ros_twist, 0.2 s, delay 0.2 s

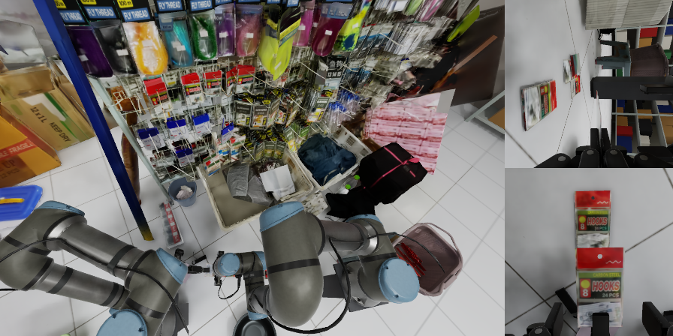R 160 178 160, 5 19 -98, -98 17 -1, 76. L 169 230 114, -16 -97 -17, -3 -17 99, 3. Camera 49 112 1250, 53 -16 -84, -16 -98 8

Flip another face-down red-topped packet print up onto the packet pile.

right_twist: {linear: {x: -0.002, y: -0.003, z: -0.004}, angular: {x: -0.01, y: 0.02, z: 0.00}}
right_gripper: {position: 0.077}
left_twist: {linear: {x: 0.000, y: 0.000, z: 0.000}, angular: {x: 0.00, y: 0.00, z: 0.00}}
left_gripper: {position: 0.000}
